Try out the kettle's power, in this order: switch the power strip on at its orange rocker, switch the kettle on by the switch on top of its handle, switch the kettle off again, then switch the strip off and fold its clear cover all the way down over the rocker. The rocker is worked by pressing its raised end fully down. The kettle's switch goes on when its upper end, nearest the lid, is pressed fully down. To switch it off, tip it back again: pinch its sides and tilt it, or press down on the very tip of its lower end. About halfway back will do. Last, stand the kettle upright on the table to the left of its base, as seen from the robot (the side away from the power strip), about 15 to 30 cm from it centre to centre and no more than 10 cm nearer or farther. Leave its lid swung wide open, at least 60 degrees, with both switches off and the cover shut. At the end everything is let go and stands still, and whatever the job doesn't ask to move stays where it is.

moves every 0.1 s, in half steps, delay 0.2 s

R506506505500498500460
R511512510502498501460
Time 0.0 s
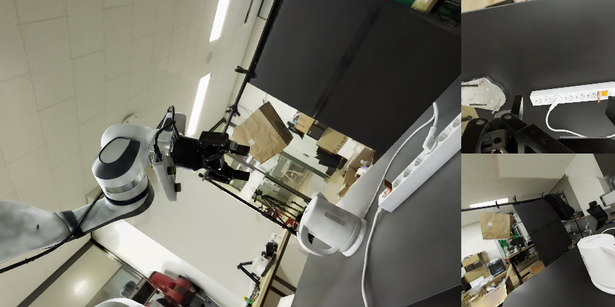C490 R543489394529595485474523594089e409408372

R525528526504496502460
R539542542506492501460
R558564563508488502460
R572582579511486505460
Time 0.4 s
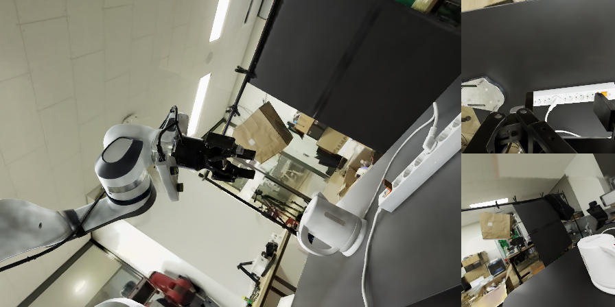C490 R544491395529595486473522594063e412407372

R587600594512484506460
R602610604513482509461
R613614609513482509469
R621618611513480509478
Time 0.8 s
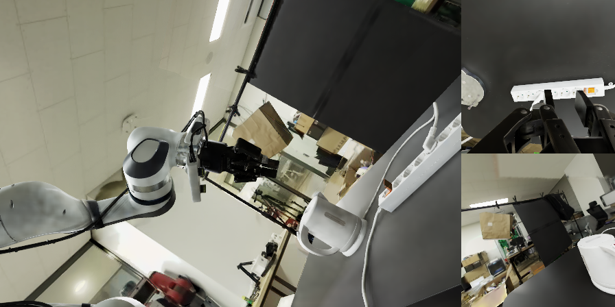C490 R552502406529595492466518592027e426402376

R625618611513480509488
R628620610512478508500
R629620608512478508500
R629620608512478506500
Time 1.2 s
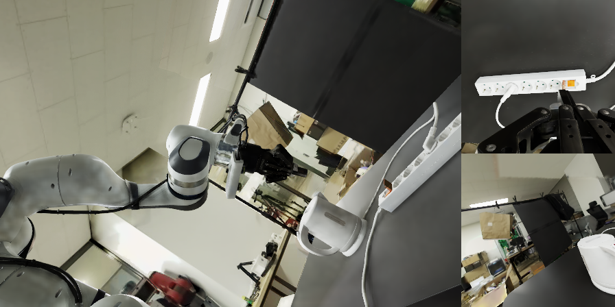C490 R565519422525597502457510590000e453399384

R622616600512480504500
R612614593510482503500
R594610575506486501500
R578604558506490501500
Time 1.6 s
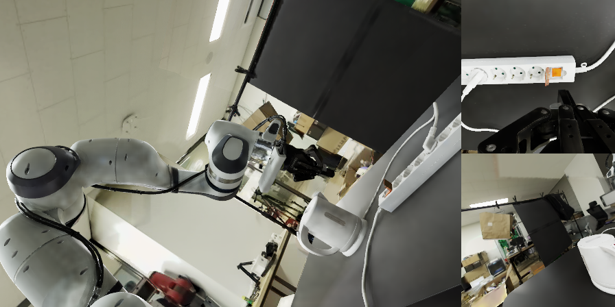C490 R579537436521597510448503586000e478406395

R564590537505494498500
R551576524
R542554515
R533534510
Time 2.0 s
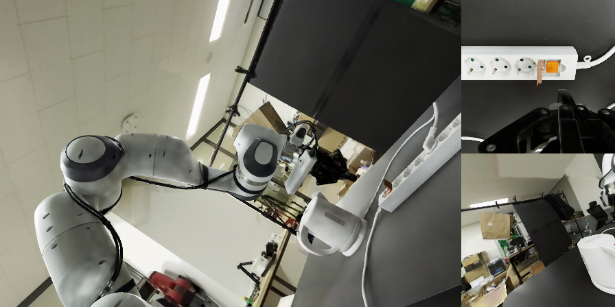C490 R587553444519597512445500583000e493416401

R527514509
R522502509
R519494507
R517494506
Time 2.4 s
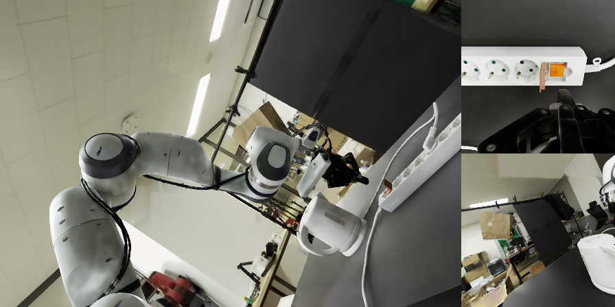C490 R590559444519597512445500583000e498420403

R515494505
R516494504
R514496503
R511498501
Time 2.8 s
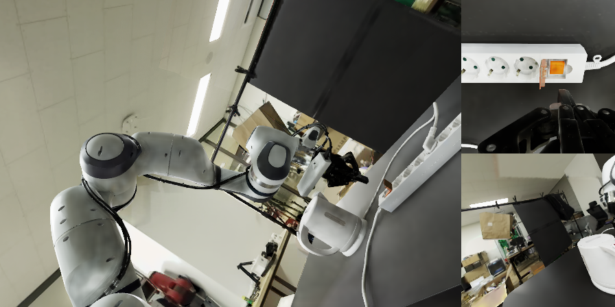C490 R591559445519597513444500583000e499421403

R505502503
R501502503
hold
hold
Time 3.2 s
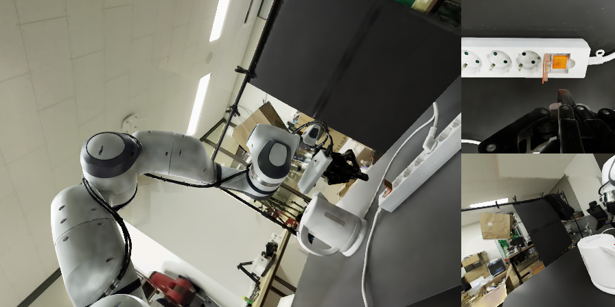C490 R592558445520597514444500583000e499421403

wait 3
R496506498
R495514497
R491530495
R487542495
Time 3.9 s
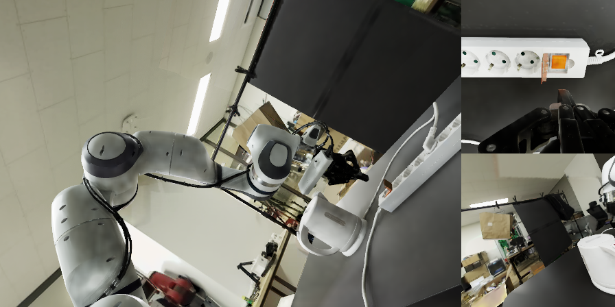C490 R592559445520597514444500583000e500421403

R485550495
R485550495
R487546495
R491542495
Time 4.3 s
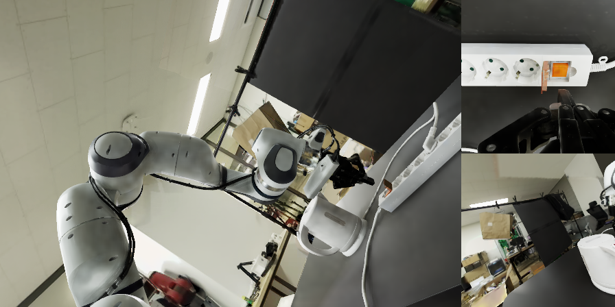C490 R591564445520597514444500583000e502424404

R493534496
R496528498
R498522499
R500518500
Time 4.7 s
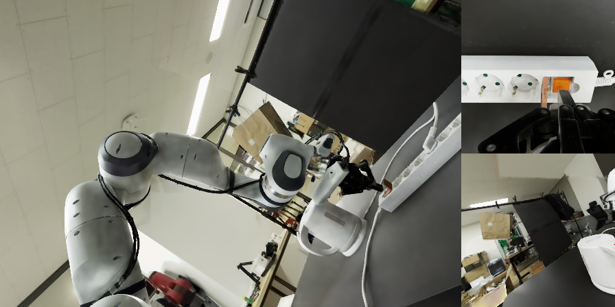C490 R590570445520597514444500583000e504427405

R502516501
R502516501
R502516501
R502516501
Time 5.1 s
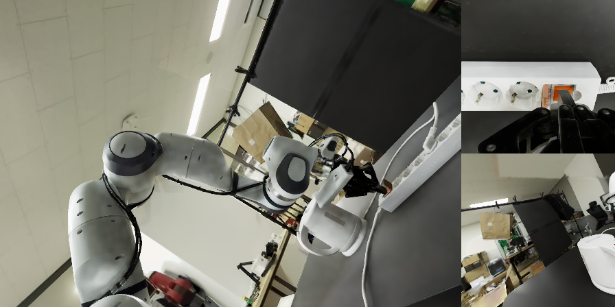C490 R590573445520597514444500583000e506428405

R502510501
R500510500
R500508500
R498508499
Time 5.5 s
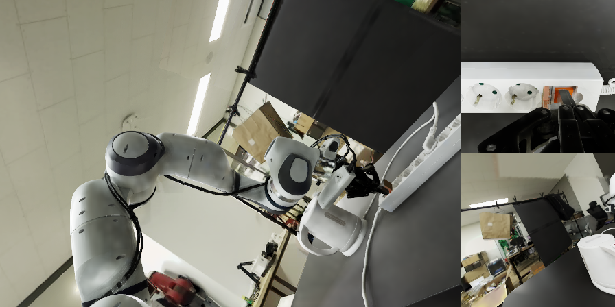C490 R590574445520597514444500583000e506429405

R498508499
R498508499
R498508499
R498508499
R500506500
R500506500
R500506500
R500506500
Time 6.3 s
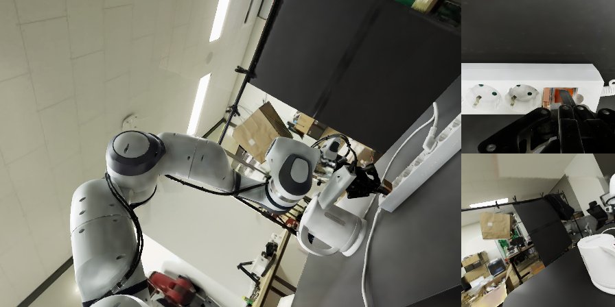C490 R590575445520597514444500583000e506429405

R500506500
R500506500
R500506500
R500506500
R500506500
R500506500
R500496500
R500488500
R499464502
R498438504
R486402513499506502500
R471370521498512504500
R450338533497522505500
R431318539497530505500
R412312545495534506500
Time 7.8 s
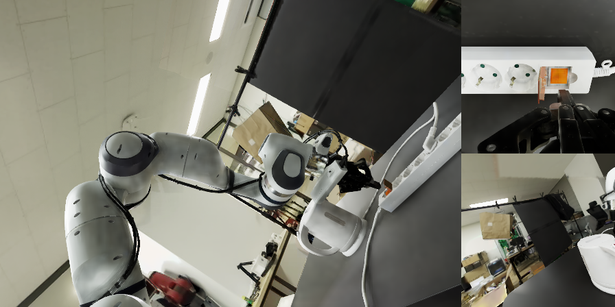C490 R592566448522597515446499584000e502425405

R399316545495536506500
R383340553495540506500
R373364559496542507500
R361404571496542507500
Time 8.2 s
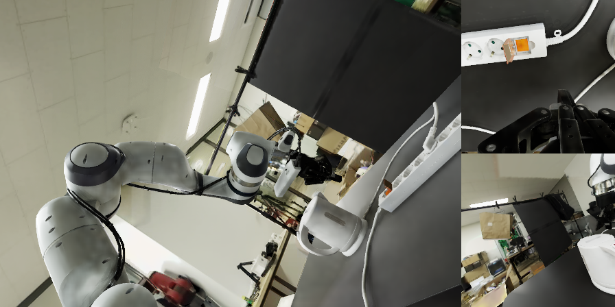C490 R585542459522597511458499591000e487414407

R357436578496542507500
R363466574495540504500
R373484568494536504500
R390492556495532502500
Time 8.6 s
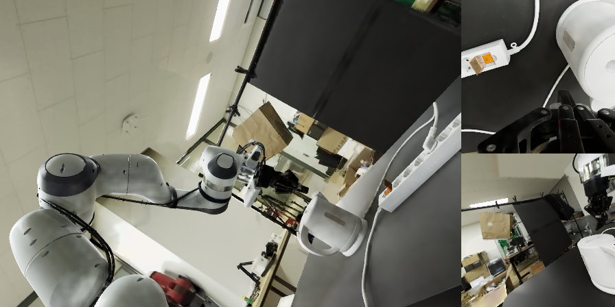C490 R568529475522597508474498597000e475407406

R405492546495530502500
R426490532495526502500
R441490524495522502500
R459488510496518500500
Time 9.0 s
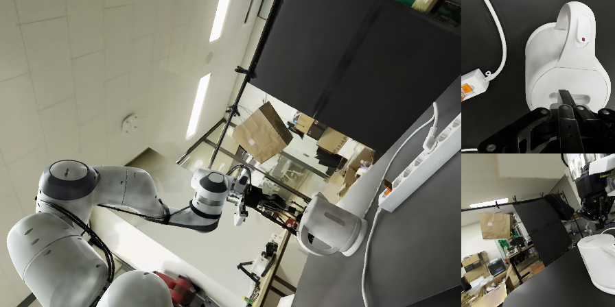C490 R552530488521598505487498599000e471407409

R473486504494516499500
R485486495494512499500
R492484489494510499500
R495484488494508499500
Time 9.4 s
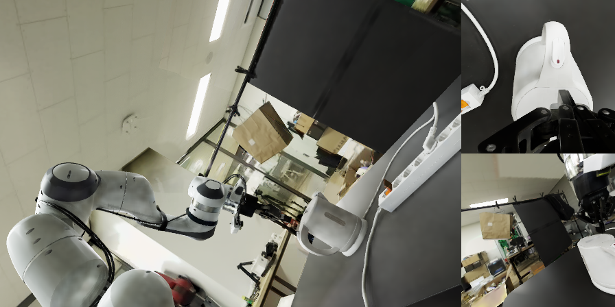C490 R546531493520598504492497600000e469407410

R496484487494508499500
R496484487494508499500
R494484486494508499500
R495484488495506497500
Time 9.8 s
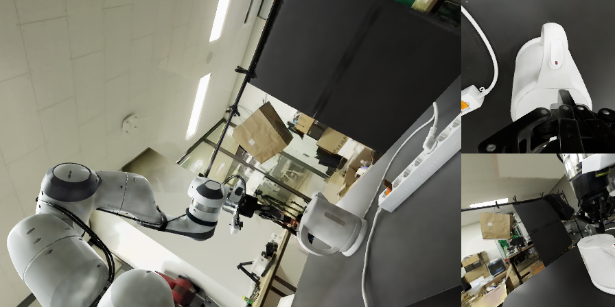C490 R546531493520598504493498600000e469407410

R496486491
R496488491
R497492492
R497494492
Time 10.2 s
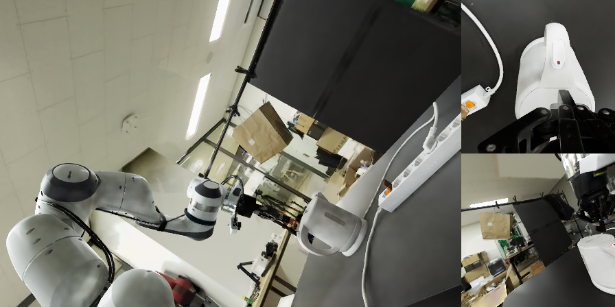C490 R546529492521598501496500600000e469407410

R496500494
R496502495
R495504497
R495504497
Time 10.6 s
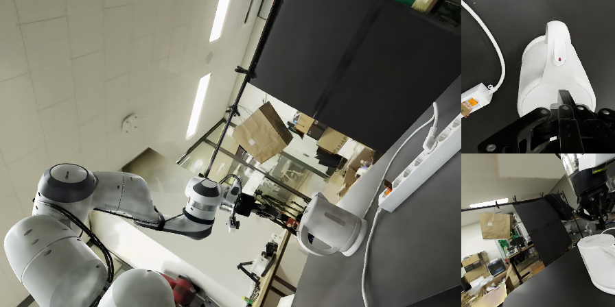C490 R546528492521598500496501600000e468406410

R496502498
hold
hold
hold
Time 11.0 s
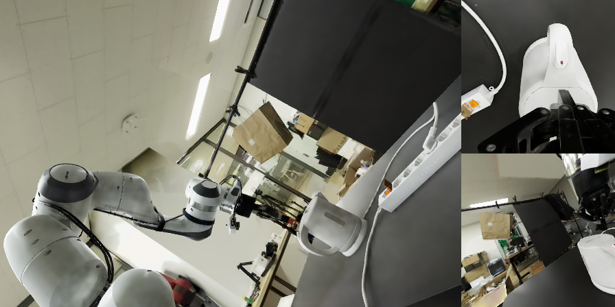C490 R545529491521598500496501600000e468406410

hold
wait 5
R496508503
R490514502
R481526502
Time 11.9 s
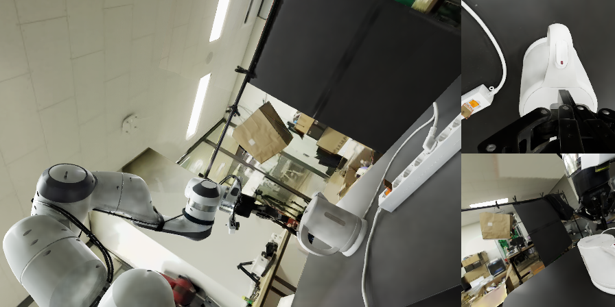C490 R545528491521598500496501600000e468406409

R472536502
R476540503
R482542504
R493538505
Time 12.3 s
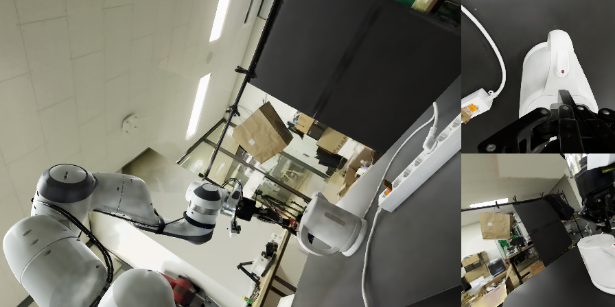C490 R542531491521598500496501600000e468406410

R499536506
R503530508
R504528509
R505526507
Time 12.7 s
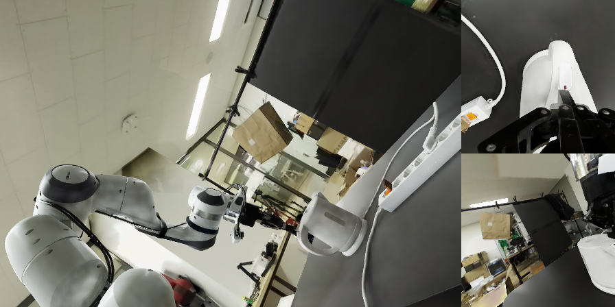C490 R540536490521598501495500600000e468407411

R505526507
R505524507
R508524506
R508520506
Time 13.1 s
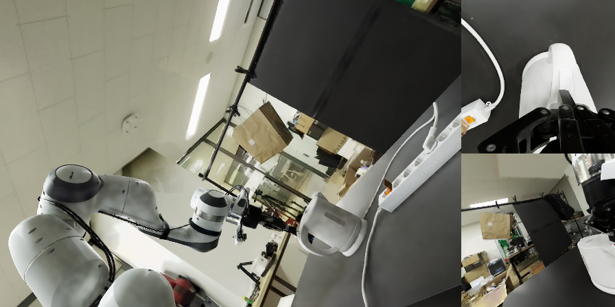C490 R540538490521598501495500600000e469408412

R506516505
R506516505
R506516505
R506516505
R506516505
R506514505
R505512503
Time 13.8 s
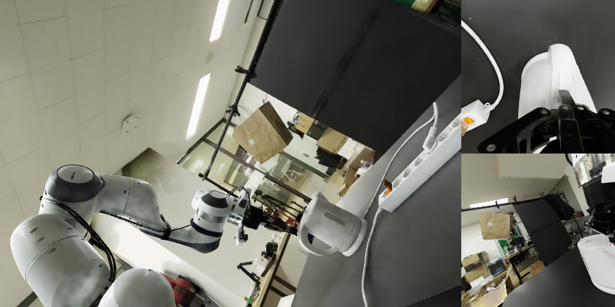C490 R540539491521598501496500600000e469408413

R507508504
R500500500
hold
hold
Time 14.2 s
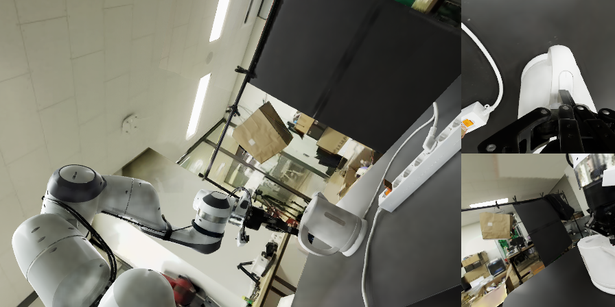C490 R540540491521598501496500600000e470408413

hold
R504496502
R506492505499502502500
R506490505499502502527
R504490505499502502527
R503492504499502502524
R501494503499502502515
R501498503499502502507
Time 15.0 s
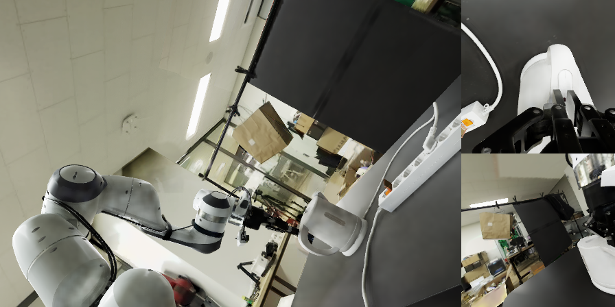C490 R540540491521598501496500600016e470408413

R501500503
R503500504
R502500505
R504496506
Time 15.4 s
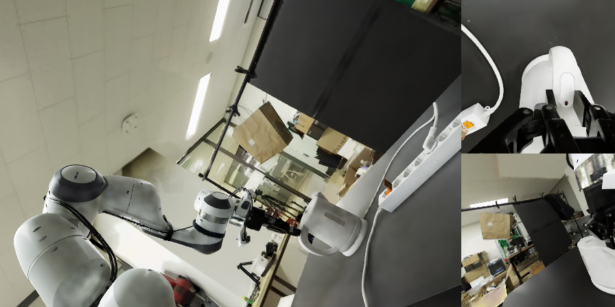C490 R540542491521598500497500600028e470409414

R504494506
R504494506
R504494506
R504494506
R502494505
R501494503
